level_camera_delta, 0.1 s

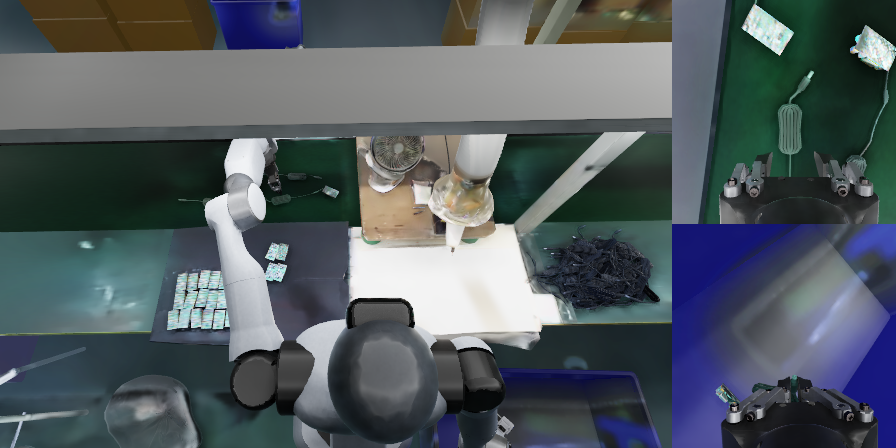R 657 1609 -150, 51 86 -5, 61 -41 -68, 8. L -223 1087 709, 11 99 4, -23 -1 97, 49. Camera 1927, -1 89 45, 100 1 0

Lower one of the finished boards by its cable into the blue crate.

R500499500500500500536 L499503500500500501500
